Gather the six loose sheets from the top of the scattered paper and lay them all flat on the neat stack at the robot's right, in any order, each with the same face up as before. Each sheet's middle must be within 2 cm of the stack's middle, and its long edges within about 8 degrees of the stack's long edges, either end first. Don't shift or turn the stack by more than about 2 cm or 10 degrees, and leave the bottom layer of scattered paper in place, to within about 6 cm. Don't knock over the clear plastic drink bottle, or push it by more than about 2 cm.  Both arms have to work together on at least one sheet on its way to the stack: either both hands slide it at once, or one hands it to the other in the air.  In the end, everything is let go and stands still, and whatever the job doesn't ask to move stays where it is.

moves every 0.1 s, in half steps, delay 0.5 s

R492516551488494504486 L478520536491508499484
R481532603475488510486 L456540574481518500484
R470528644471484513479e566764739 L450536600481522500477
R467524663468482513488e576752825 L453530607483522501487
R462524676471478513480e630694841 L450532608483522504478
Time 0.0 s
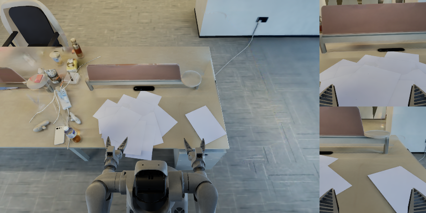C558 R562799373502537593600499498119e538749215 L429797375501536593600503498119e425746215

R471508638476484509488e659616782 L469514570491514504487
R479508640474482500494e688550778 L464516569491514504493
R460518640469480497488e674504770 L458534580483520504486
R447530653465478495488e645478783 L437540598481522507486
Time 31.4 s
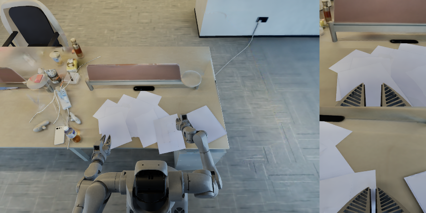C558 R544824428485570570598503518007e574789299 L410798379499547588600500501026e400738221

R640498556502486497493
R625504556504492498493
R611508560506496499493
R593520555
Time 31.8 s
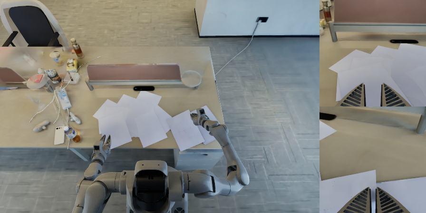C558 R574825438473570566593502537007e604770302 L410798379499547588600500501026e400738221

R581522555
R561514545
R543504536
R521496523
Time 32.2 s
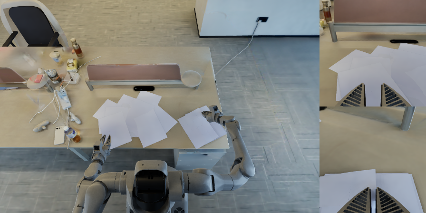C558 R595830444468571563590501544007e608762309 L410798379499547588600500501026e400738221

R508492514
R501494506502500501520
R501496503500500500520
R502496504501500498517
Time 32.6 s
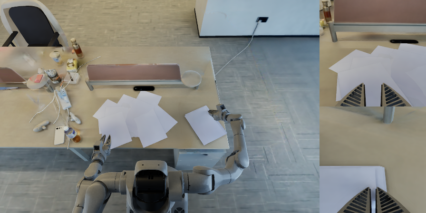C558 R609837452468570564590500544007e603763320 L410798379499547588600500501026e400738221

R502496504
hold
hold
hold
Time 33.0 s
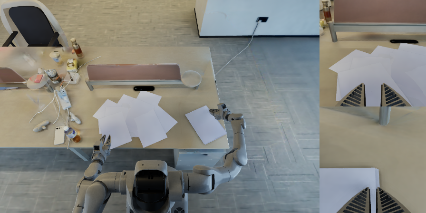C558 R611837453468569565590501544016e602763323 L410798379499547588600500501026e400738221

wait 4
R494468499
R490438496
R443448479
R399472461496502500500
R366498443493500500500
R365506440493498500500
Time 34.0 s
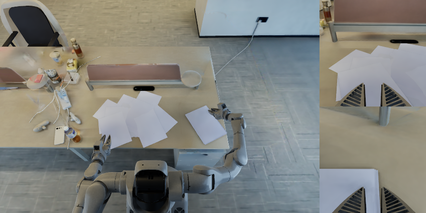C558 R611834454469569565590499544026e603762321 L410798379499547588600500501026e400738221

R362510443493498500500
R359506446493500500500e468548483
R355506446493500500500e453558492
R351510445493500503500
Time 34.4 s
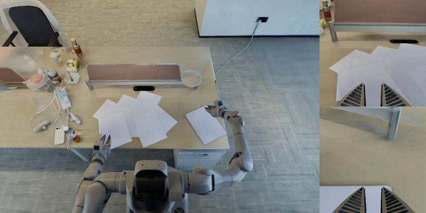C558 R595822451470569566591499542026e607762314 L410798379499547588600500501026e400738221

R351510448
R354508452496500502500
R351512452
R348512453496498502500e413548515
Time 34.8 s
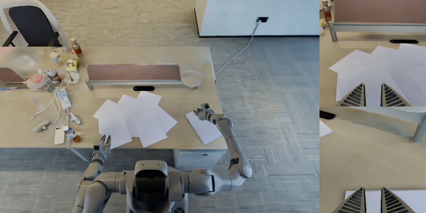C558 R573822443472571565591498542026e604767309 L410798379499547588600500501026e400738221

R349510456496498502500e410542512
R358508459
R354510459496500502500
R350512454
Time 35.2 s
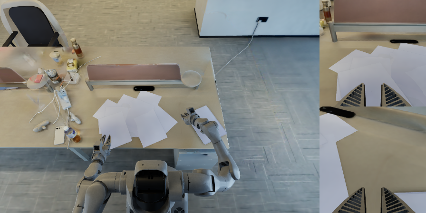C558 R547823434473572564592498540026e591779309 L410798379499547588600500501026e400738221

R410506475e447512502
R461500490
hold
R497502498
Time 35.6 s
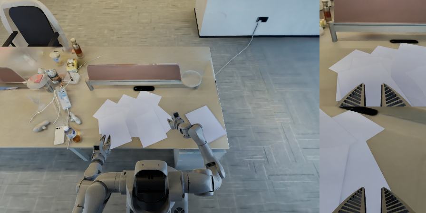C558 R520826426474574563592498540026e574788310 L410798379499547588600500501026e400738221

R495502497
R495502497
R497502498
hold
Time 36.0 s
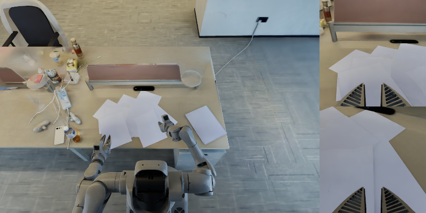C558 R505827422473574562592500540026e563790310 L410798379499547588600500501026e400738221

hold
R489526517
R481550535
R494554541
R500546535e532486520
R502536520e534488514
R512524515
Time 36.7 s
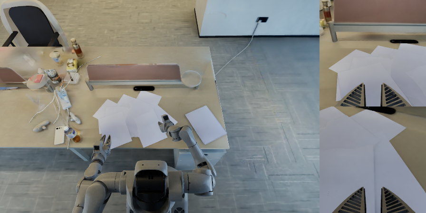C558 R504829422473574561592500540026e564790311 L410798379499547588600500501026e400738221

R506512506
R505504503
R503502502501500498474
R503502502501500498474
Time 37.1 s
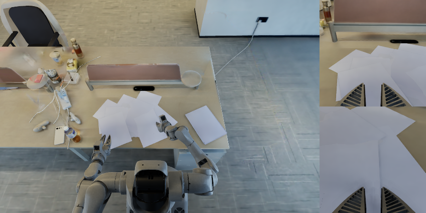C558 R500839427472574561591501541026e567789313 L410798379499547588600500501026e400738221

R504502500500500500490
R504500500500500500493e516492508
R503480502500500500493e512490515
R505460503501500498493
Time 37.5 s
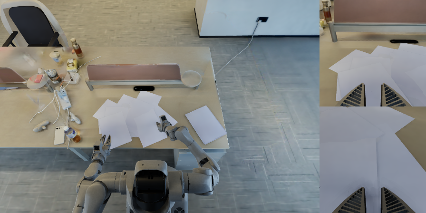C558 R501841428473574561592501540018e570788313 L410798379499547588600500501026e400738221

R501466503
R494484499
R495494497
R497496498
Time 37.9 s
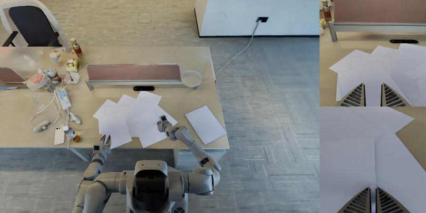C558 R501841428472574561592501540008e571787314 L410798379499547588600500501026e400738221

R497496498
R497496498
hold
hold
